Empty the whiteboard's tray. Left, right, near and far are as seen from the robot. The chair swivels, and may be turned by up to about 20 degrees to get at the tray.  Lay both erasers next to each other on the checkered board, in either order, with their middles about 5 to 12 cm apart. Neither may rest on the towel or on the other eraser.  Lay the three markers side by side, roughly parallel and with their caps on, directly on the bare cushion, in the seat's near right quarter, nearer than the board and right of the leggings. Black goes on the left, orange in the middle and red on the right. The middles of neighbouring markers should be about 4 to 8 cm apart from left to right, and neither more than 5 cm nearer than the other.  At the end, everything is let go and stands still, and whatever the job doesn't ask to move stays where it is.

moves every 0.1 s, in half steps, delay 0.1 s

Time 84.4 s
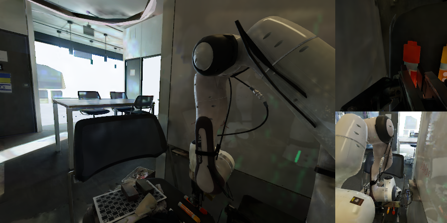C509 R545639391509599510429513431018e543473354

R501496497
R501496497
R501496497
R501496497
R501496497
R501496497
R501496497
R501496497500500500514
R501496497499500498511
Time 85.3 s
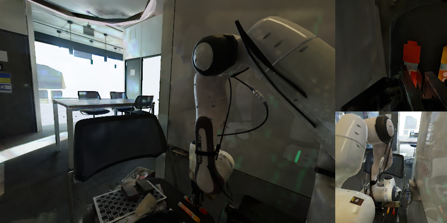C509 R545639391509599510429513431018e543473354

R501494497499500498511
R501494497
R501472497
R501448497
R499404498
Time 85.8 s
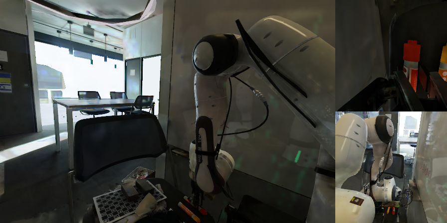C509 R545638391509599510429513431029e544471353

R497366499499500498500
R489334502497500502500
R479318502496500505500
R474310501494500509500
R472312502493500512500
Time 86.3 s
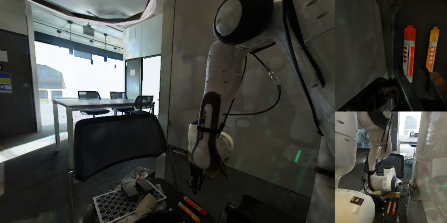C509 R541616393507599509429512430029e556454342

R472314505493500512516
R473318506493500512516
R472328505495500511526
R472338505494500509517
R477362509496500508525
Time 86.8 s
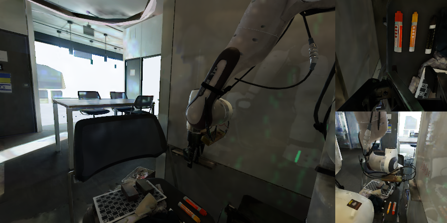C509 R534584395500600506429504430048e577438321

R479382512496500505520
R487424513498500504528
R493458512498500501519
R498484511499502498517
R500496510498502497509
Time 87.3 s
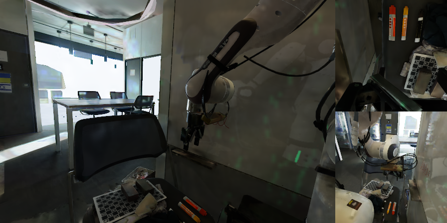C509 R531566395495600505430500429083e586435310

R500498510
R501498512
R499498513
R499500513
R500502510
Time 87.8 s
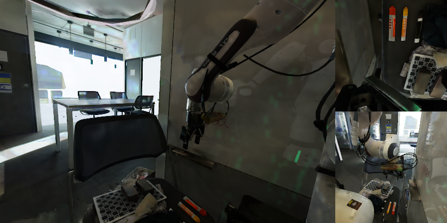C509 R531566395496600504430500429088e586435310

R500504507
R501506504
R501504502
hold
hold
